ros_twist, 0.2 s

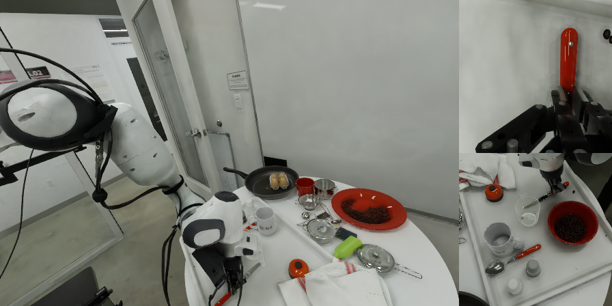R 484 -95 24, -23 0 -97, 13 99 -3, 13. Camera 305 -461 666, 59 71 -39, 69 -69 -21

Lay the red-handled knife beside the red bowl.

twist: {linear: {x: -0.001, y: 0.002, z: 0.000}, angular: {x: -0.01, y: -0.01, z: 0.02}}
gripper: {position: 0.003}
